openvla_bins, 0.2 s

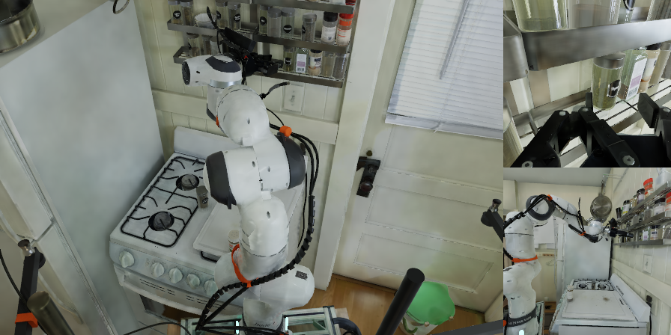R 78 -358 1359, 78 -27 57, 62 52 -59, 54. Camera 1236, 0 -73 -68

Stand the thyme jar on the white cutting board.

136 126 134 128 130 127 160
